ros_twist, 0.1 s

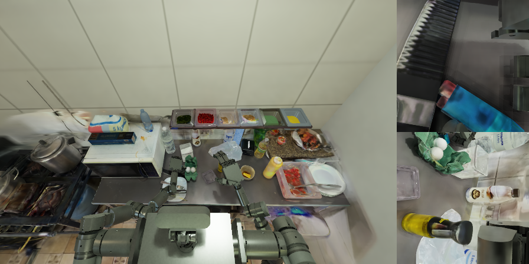R 405 -160 342, 44 45 -78, -90 18 -40, 121, tips -60 -29 152, -100 -165 147, -77 -188 143, -6 -90 63. L 582 178 17, -6 12 -99, 90 44 0, 51, tips -57 80 130, -66 138 126, -43 162 129, -11 105 32. Camera -55 -61 1267, 64 3 -77, 2 -100 -3

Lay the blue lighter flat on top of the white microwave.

right_twist: {linear: {x: 0.000, y: 0.000, z: 0.000}, angular: {x: 0.00, y: 0.00, z: 0.00}}
right_gripper: {position: 0.124}
right_thumb: {thumb_x: 0.000, thumb_y: 0.000, thumb_z: 0.000}
right_index: {index_x: 0.000, index_y: 0.000, index_z: 0.000}
right_middle: {middle_x: 0.000, middle_y: 0.000, middle_z: 0.000}
right_ring: {ring_x: 0.000, ring_y: 0.000, ring_z: 0.000}
left_twist: {linear: {x: -0.001, y: 0.000, z: -0.005}, angular: {x: -0.05, y: 0.04, z: 0.01}}
left_gripper: {position: 0.052}
left_thumb: {thumb_x: 0.000, thumb_y: 0.000, thumb_z: 0.000}
left_index: {index_x: 0.000, index_y: 0.000, index_z: 0.000}
left_middle: {middle_x: 0.000, middle_y: 0.000, middle_z: 0.000}
left_ring: {ring_x: 0.000, ring_y: 0.000, ring_z: 0.000}
